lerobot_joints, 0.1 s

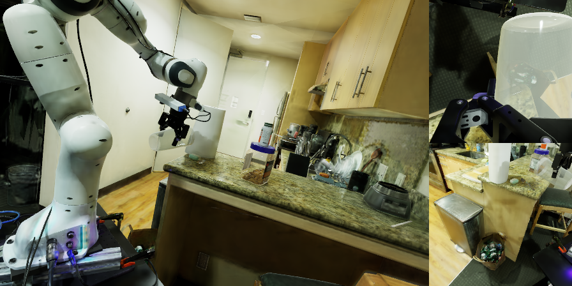R joints -6 -27 14 -143 16 107 -10, 349 107 120, -15 14 -98, -16 97 17, 85. Camera -201 -675 341, 72 67 -19, 70 -69 22
{"j1.pos": -5.5, "j2.pos": -27.5, "j3.pos": 14.5, "j4.pos": -142.6, "j5.pos": 16.4, "j6.pos": 106.7, "j7.pos": -10.3, "grip.pos": 96}

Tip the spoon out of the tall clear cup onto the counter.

{"j1.pos": -4.1, "j2.pos": -20.7, "j3.pos": 3.3, "j4.pos": -140.6, "j5.pos": 25.7, "j6.pos": 115.7, "j7.pos": -37.6, "grip.pos": 50}
